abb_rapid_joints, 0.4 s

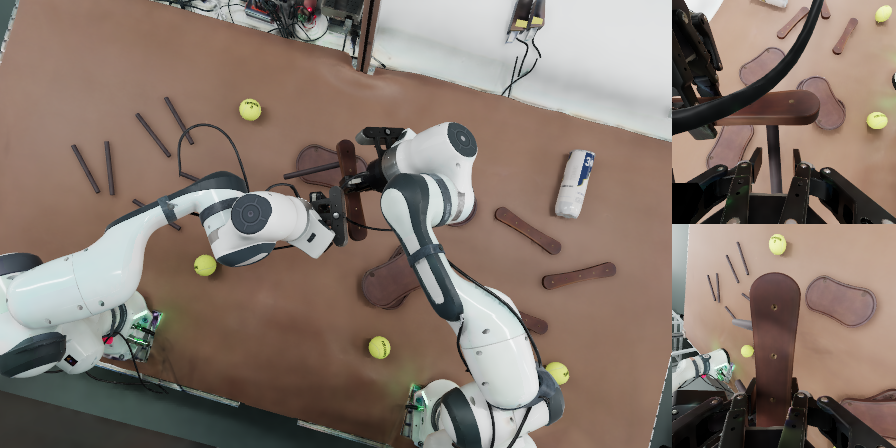R joints 23 21 8 -78 31 99 0, 512 -63 402, -28 47 -84, 38 -75 -55, 37. L joints -31 11 -24 -98 -4 130 18, 422 -42 391, 12 -37 -92, -94 -35 2, 37. Camera 367 -64 1436, 6 1 -100, 28 -96 1
T_ROB_R: MoveAbsJ [23.2,21.1,8.0,-77.6,30.7,99.0,-0.4], vmax, fine, tool0;
T_ROB_R: g_MoveTo 37.1;
T_ROB_L: MoveAbsJ [-30.6,10.9,-23.8,-97.7,-3.7,129.6,18.4], vmax, fine, tool0;
T_ROB_L: g_MoveTo 36.7;

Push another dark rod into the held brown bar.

T_ROB_R: MoveAbsJ [23.1,20.7,7.8,-78.0,30.8,99.1,-0.7], vmax, fine, tool0;
T_ROB_R: g_MoveTo 0.0;
T_ROB_L: MoveAbsJ [-30.7,11.1,-23.3,-97.6,-3.4,129.3,18.1], vmax, fine, tool0;
T_ROB_L: g_MoveTo 44.9;
